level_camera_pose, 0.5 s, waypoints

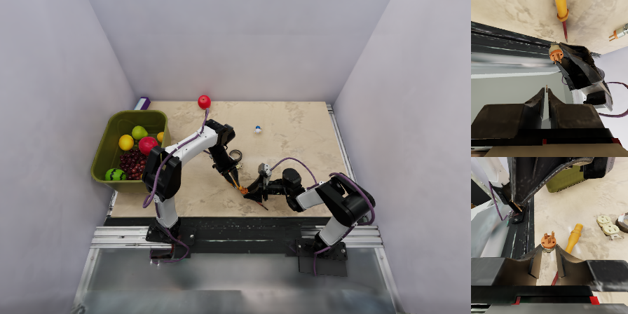R 54 864 346, -98 15 9, 13 30 95, 32. L 8 778 344, 40 77 -50, 85 -10 52, 3. Camera 953, 1 86 52, 100 -1 0
R514716336402515509513530595032 L502695336540577450585490552003

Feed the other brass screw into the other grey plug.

R508711333401505491491506599000 L502695337539578452585488551000
